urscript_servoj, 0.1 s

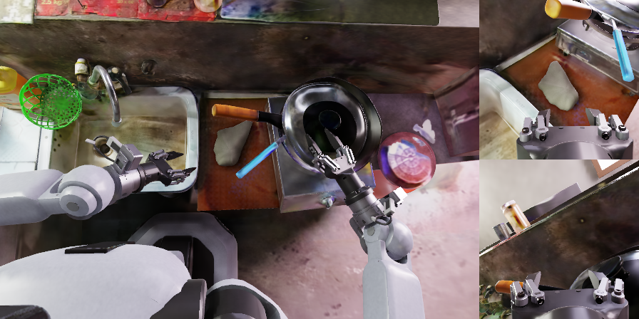R joints -131 39 77 106 86 -3 -47, 362 -438 410, 89 44 -13, 33 -82 -47, 76. L joints 18 -52 45 -132 -100 40 -58, 311 -98 307, 33 -57 -75, -72 -67 19, 57. Camera 151 -194 1113, 20 -6 -98, -2 -100 6
servoj([-2.2932, 0.6838, 1.3464, 1.8416, 1.4952, -0.0492, -0.8177]) # right
rq_move(40) # right
servoj([0.3179, -0.9100, 0.7803, -2.3099, -1.7431, 0.6982, -1.0133]) # left
rq_move(94) # left

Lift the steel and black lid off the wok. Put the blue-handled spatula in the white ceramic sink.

servoj([-2.2976, 0.6500, 1.3840, 1.7876, 1.4282, -0.0240, -0.8605]) # right
rq_move(38) # right
servoj([0.2471, -0.9923, 0.8197, -2.2769, -1.7979, 0.6833, -1.0596]) # left
rq_move(95) # left
